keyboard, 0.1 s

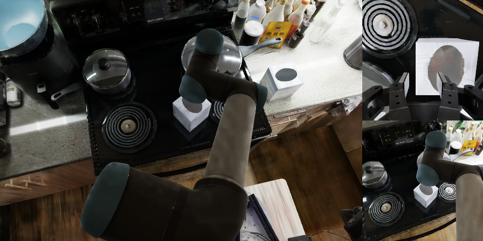R 76 854 435, 0 100 0, -74 0 -67, 40. Camera 1038, 0 94 35, 100 0 0

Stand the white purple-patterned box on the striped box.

> f9
